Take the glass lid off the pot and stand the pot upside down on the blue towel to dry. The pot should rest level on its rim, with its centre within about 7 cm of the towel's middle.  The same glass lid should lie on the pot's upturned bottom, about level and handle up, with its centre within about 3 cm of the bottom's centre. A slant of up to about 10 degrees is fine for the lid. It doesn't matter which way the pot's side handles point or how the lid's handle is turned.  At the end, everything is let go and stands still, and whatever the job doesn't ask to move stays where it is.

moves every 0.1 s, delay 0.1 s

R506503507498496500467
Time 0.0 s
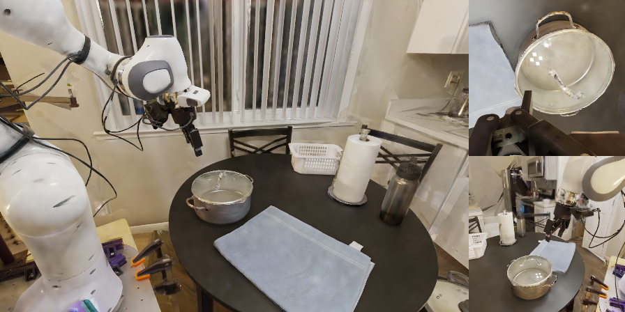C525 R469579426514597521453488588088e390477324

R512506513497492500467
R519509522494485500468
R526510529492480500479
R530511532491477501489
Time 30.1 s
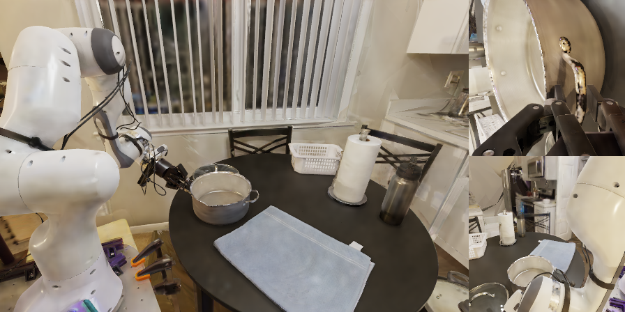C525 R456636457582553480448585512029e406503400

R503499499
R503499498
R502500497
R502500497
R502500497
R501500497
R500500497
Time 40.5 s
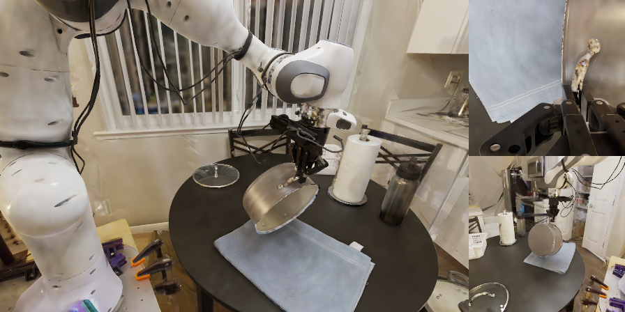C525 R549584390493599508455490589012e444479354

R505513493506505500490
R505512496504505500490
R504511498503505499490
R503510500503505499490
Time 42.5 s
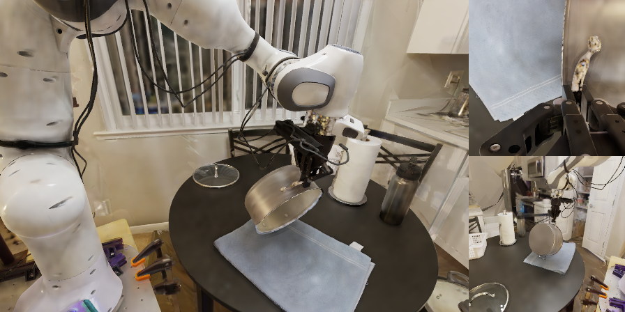C525 R552586388495599515459485590012e445480353

R514515468506499504490
R517521461507498505490
R518522460506497505490
R519525462506496505490
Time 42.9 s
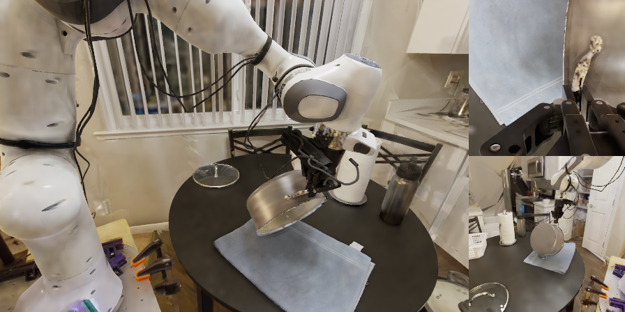C525 R555590379493597521462478590012e449481352

R518525466507495506490
R517523471507495506490
R517524474508495506490
R517525476509495505490
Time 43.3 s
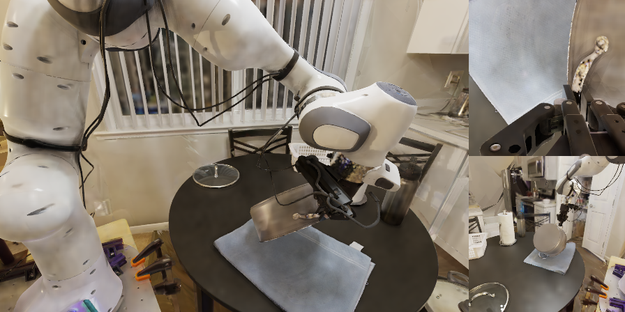C525 R559600367490595528464470588012e457486351

R517524479509495505490
R516525480509494505490
R516526482510494505490
R516525484510494505490
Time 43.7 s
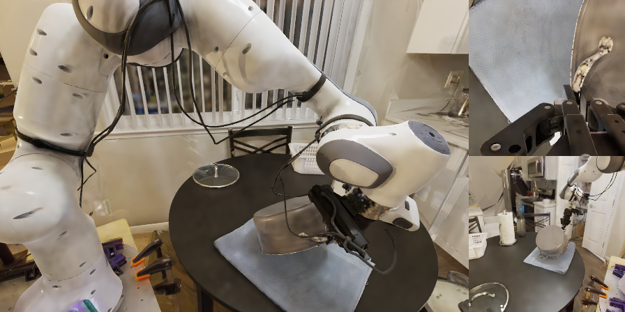C525 R563611358486593534465463586011e467492350

R516526486511495505490
R516528487511495505490
R515525489510495504490
R515526490511495504490
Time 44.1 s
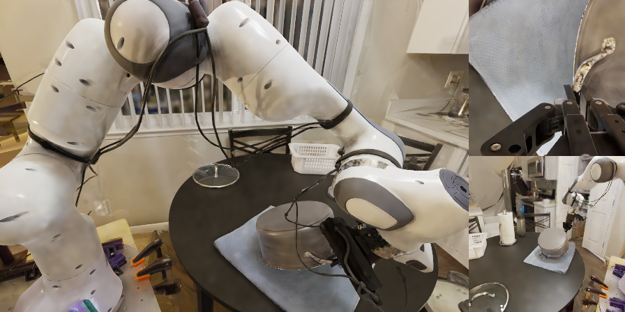C525 R565623352482589542467455583011e477501347

R515528491511494503490
R513521494510494503490
R512524494511494503490
R511524495511494503490
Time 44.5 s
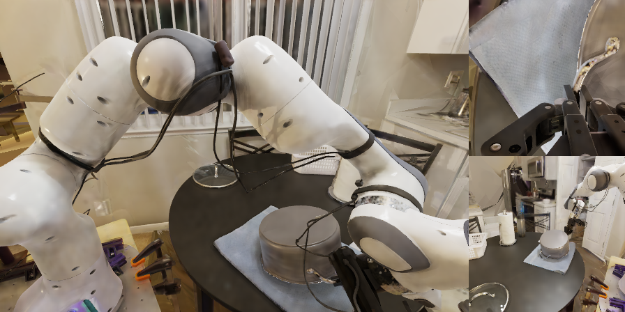C525 R568634347479585548470448580011e485511342

R510516498510494502490
R509514498509493501490
R509511499507493500490
R508508500507493500490
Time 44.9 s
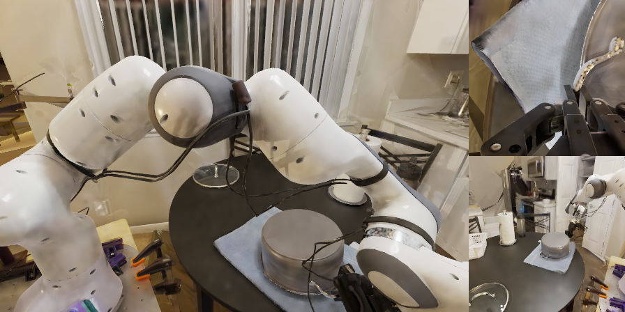C525 R569644345477582553472443577011e490521338

R507502501506493499490
R506499501506493499490
R506497501505493499490
R505495501505493499490
